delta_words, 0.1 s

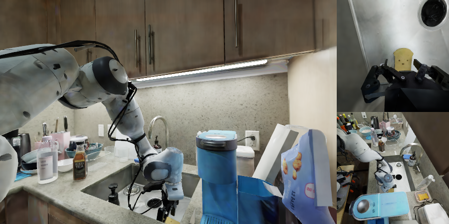R -14 512 615, -11 99 7, 53 0 85, 88. Camera 388, 0 1 100, 100 2 0

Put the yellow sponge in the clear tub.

R right 6 down 23 away 10 tipaway 1 ccw 1 tipleft 1
